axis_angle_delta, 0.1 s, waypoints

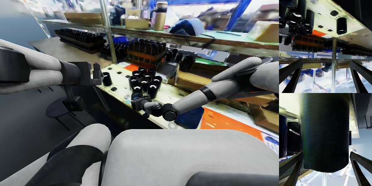R 415 69 104, 80 38 -46, -43 90 1, 89. L 322 253 361, 78 2 -63, -2 100 0, 89. Base. Camera 62 58 537, 69 1 -72, 0 -100 -1

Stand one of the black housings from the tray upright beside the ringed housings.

right position: 0.3 -0.3 -0.2; rotation: -0.91 0.22 -0.34 0.4; gripper: 5.3
base: -0.1 0.1 0.0
